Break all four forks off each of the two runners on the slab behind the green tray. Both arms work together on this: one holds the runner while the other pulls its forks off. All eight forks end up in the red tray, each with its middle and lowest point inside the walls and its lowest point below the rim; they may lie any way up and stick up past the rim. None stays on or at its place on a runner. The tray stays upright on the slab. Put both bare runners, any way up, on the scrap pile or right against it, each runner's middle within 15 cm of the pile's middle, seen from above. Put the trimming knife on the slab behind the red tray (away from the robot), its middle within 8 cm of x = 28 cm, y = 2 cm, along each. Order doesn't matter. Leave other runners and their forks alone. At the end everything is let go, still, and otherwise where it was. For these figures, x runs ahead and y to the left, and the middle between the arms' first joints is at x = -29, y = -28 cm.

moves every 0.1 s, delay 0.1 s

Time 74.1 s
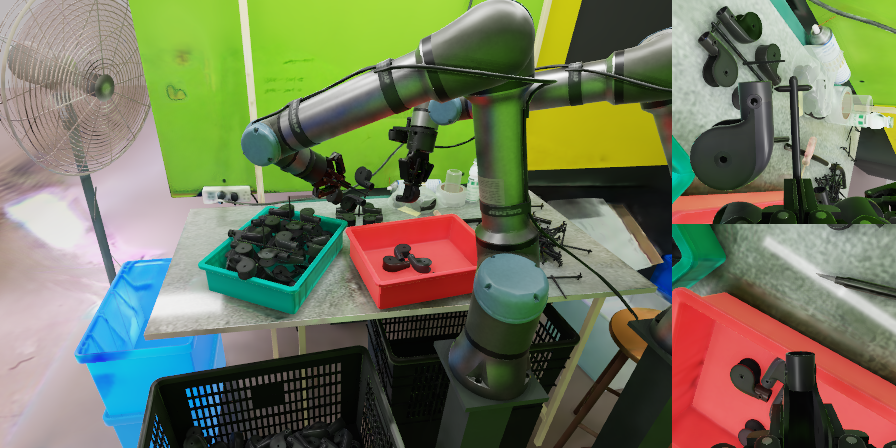C530 R559624502486593467573532560026 L512616505565557550546418535005

R545528454503495483490
R532539466502497489490
R521545477501499495490
R509544490
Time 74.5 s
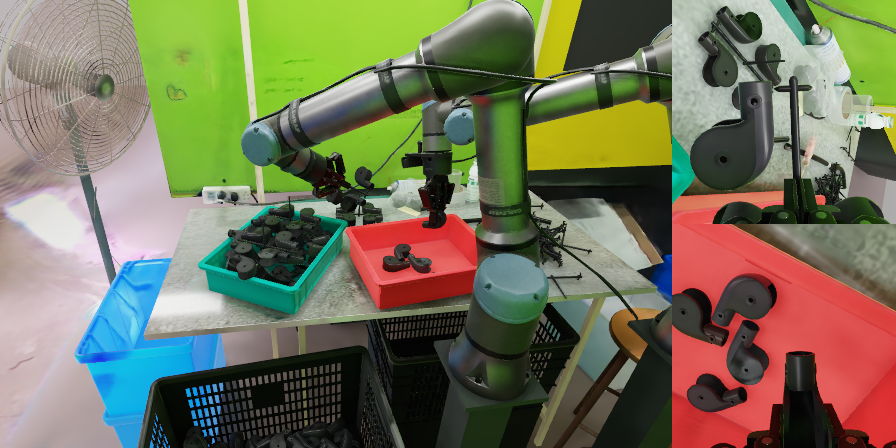C530 R573636487505595469574517565026 L512616505565557550546418535005

R504539494
R500530498
R500523498
R500511499
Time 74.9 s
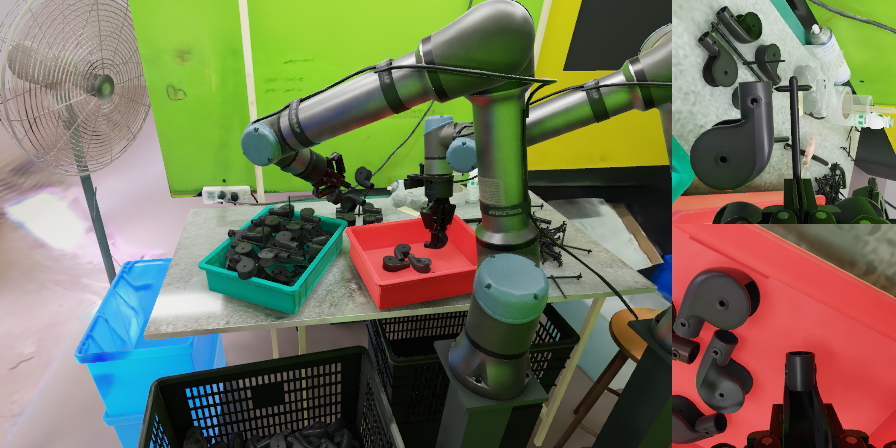C530 R575649485505595469574517565026 L512616505565557550546418535005

R500505499
hold
hold
R500499500500500500522
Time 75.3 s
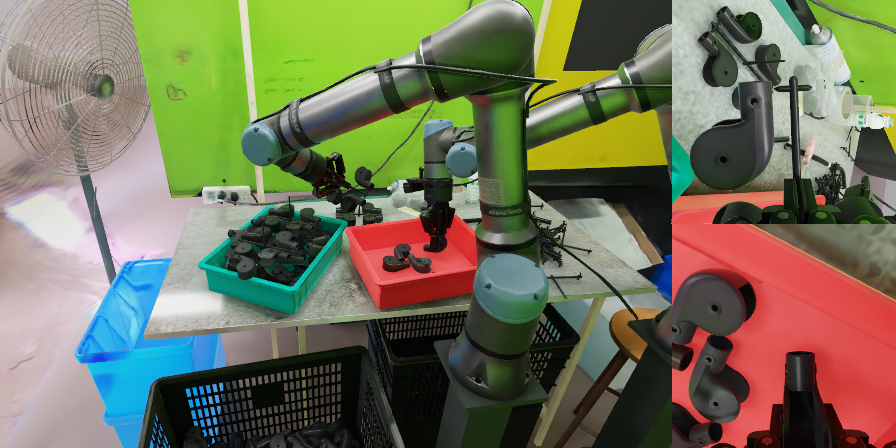C530 R575651485505595469574517565026 L512616505565557550546418535005

R500498500500500500522
R499489503500500500522
R499480506500500500514
R500466509
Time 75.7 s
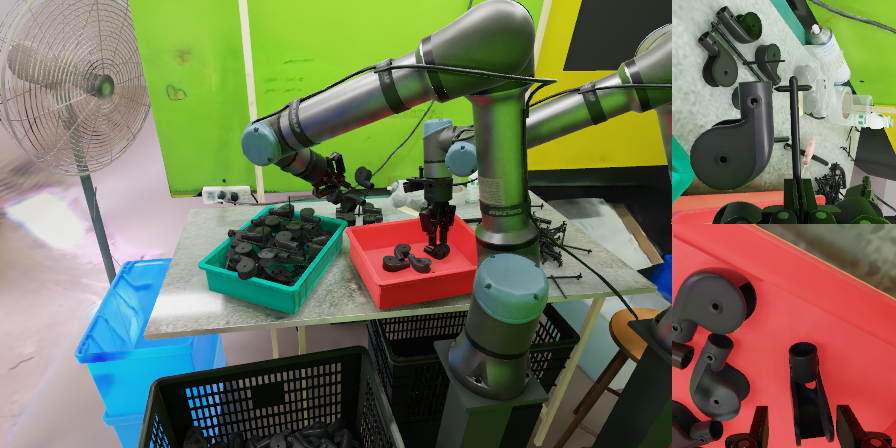C530 R575650485505595469574517565048 L512616505565557550546418535005

R502459510
R497449515500501504500
R492444519499501507500
R476446529497503513500
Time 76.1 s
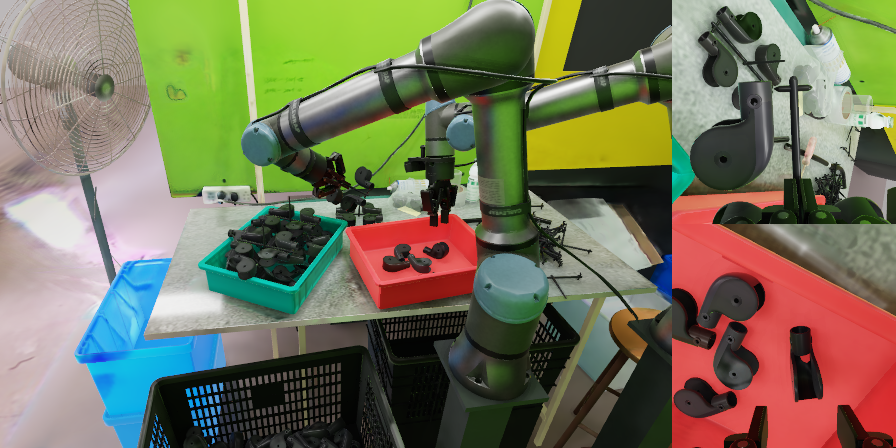C530 R574635489503595469574519564048 L512616505565557550546418535005

R463452537496504517500
R453459544496506520500
R452462544496506520500
R451462543495506521500
